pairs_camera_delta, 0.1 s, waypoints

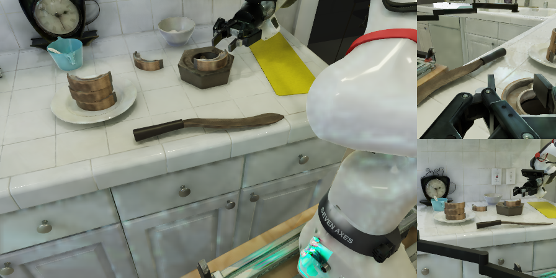R 39 -250 838, -54 67 -51, -84 -38 39, 49. Camera 714, 1 -73 -69

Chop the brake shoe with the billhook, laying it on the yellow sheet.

position x=-6 y=+20 z=-44 rotation rx=+6.7 ry=+16.0 rz=-3.8 grip=+39
